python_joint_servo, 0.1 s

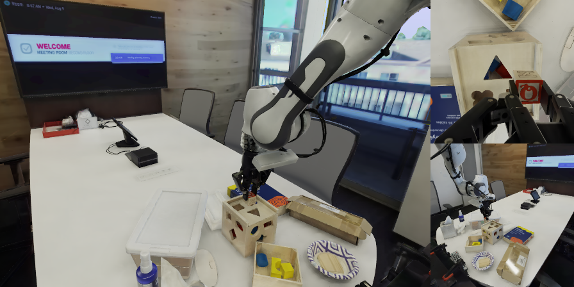R joints 3 28 5 -122 -7 152 19, 576 91 212, 3 0 -100, 10 99 0, 30. Camera 90 566 637, 77 -53 -35, -56 -83 2
arm.servo_j([0.053, 0.496, 0.095, -2.124, -0.124, 2.651, 0.324])
arm.gripper.move(0.030)

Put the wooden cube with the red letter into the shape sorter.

arm.servo_j([0.029, 0.579, 0.108, -1.987, -0.120, 2.566, 0.241])
arm.gripper.move(0.000)
